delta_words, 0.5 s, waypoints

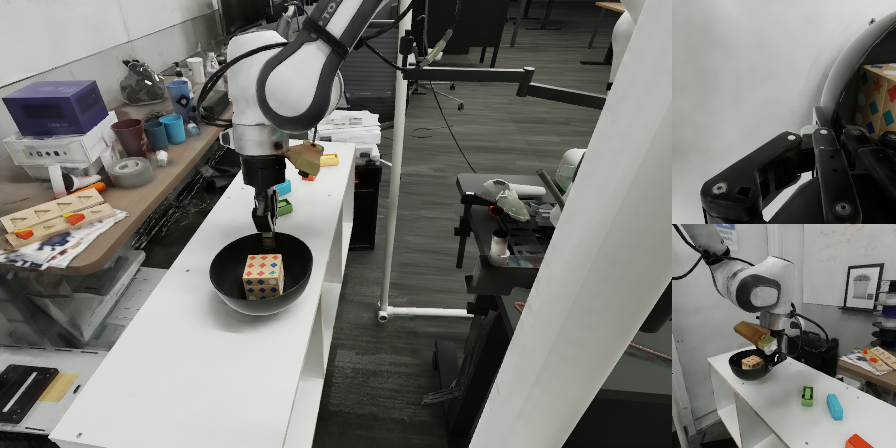R -124 445 536, 1 97 -24, 0 -24 -97, 5. Camera 497, 0 60 80, 100 0 0

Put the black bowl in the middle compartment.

R right 79 up 36 near 10 tipaway 2 cw 6 close 5
